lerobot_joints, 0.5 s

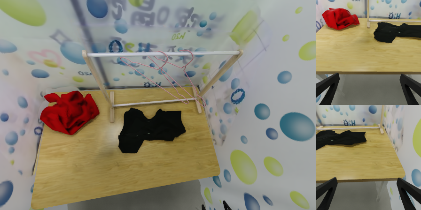R joints 1 5 -2 -113 -5 -2 42, 561 -230 145, 94 -1 -34, -2 -100 -1, 99. L joints -3 -5 1 114 6 1 -42, 550 221 134, 93 -2 -36, -1 -100 3, 100. Torso joints 80. Base. Camera 771 90 794, 39 -18 -90, -12 -98 15
{"right_j1.pos": 0.7, "right_j2.pos": 4.7, "right_j3.pos": -1.5, "right_j4.pos": -113.0, "right_j5.pos": -5.2, "right_j6.pos": -1.6, "right_j7.pos": 42.1, "right_grip.pos": 99, "left_j1.pos": -2.7, "left_j2.pos": -4.7, "left_j3.pos": 1.0, "left_j4.pos": 113.7, "left_j5.pos": 6.3, "left_j6.pos": 1.0, "left_j7.pos": -42.2, "left_grip.pos": 100, "t1.pos": 80.0, "forward.pos": 0.0, "left.pos": 0.0, "turn_left.pos": 0.0}

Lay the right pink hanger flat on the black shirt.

{"right_j1.pos": 0.7, "right_j2.pos": 4.7, "right_j3.pos": -1.5, "right_j4.pos": -113.0, "right_j5.pos": -5.2, "right_j6.pos": -1.6, "right_j7.pos": 42.1, "right_grip.pos": 99, "left_j1.pos": -2.7, "left_j2.pos": -4.7, "left_j3.pos": 1.0, "left_j4.pos": 113.7, "left_j5.pos": 6.3, "left_j6.pos": 1.0, "left_j7.pos": -42.3, "left_grip.pos": 99, "t1.pos": 80.0, "forward.pos": 20.8, "left.pos": 14.2, "turn_left.pos": 0.0}
